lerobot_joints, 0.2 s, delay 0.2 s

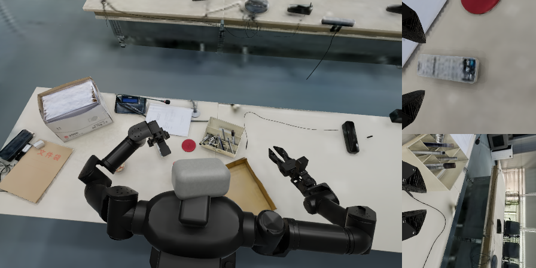R joints 106 -90 -56 -102 -70 -37 9, 451 -367 199, 82 48 -31, 50 -86 0, 25. L joints -35 46 -41 -96 -51 -21 -84, 478 263 89, 20 9 -98, -56 83 -4, 71. Camera -86 -15 1304, 47 3 -88, 10 -99 2
{"right_j1.pos": 106.2, "right_j2.pos": -90.1, "right_j3.pos": -55.6, "right_j4.pos": -101.6, "right_j5.pos": -70.2, "right_j6.pos": -37.0, "right_j7.pos": 9.2, "right_grip.pos": 27, "left_j1.pos": -34.6, "left_j2.pos": 45.9, "left_j3.pos": -41.4, "left_j4.pos": -95.7, "left_j5.pos": -51.3, "left_j6.pos": -21.2, "left_j7.pos": -84.1, "left_grip.pos": 76}

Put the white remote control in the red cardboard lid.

{"right_j1.pos": 106.2, "right_j2.pos": -90.0, "right_j3.pos": -55.6, "right_j4.pos": -101.6, "right_j5.pos": -70.4, "right_j6.pos": -37.1, "right_j7.pos": 9.2, "right_grip.pos": 28, "left_j1.pos": -36.3, "left_j2.pos": 44.8, "left_j3.pos": -43.8, "left_j4.pos": -94.0, "left_j5.pos": -53.2, "left_j6.pos": -24.4, "left_j7.pos": -83.8, "left_grip.pos": 76}
